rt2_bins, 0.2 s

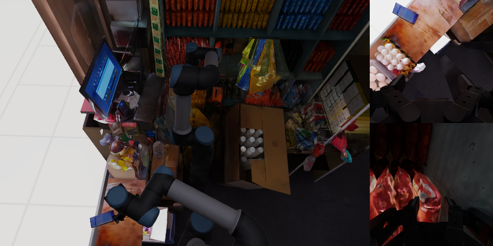R 23 -918 608, -36 -91 -21, -92 32 20, 41. L 337 237 658, 2 -1 -100, -65 -76 -1, 85. Camera 77 434 1805, 3 -51 -86, -100 -7 0

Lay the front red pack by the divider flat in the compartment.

0 128 126 128 128 128 128 131 128 128 128 128 128 128 0
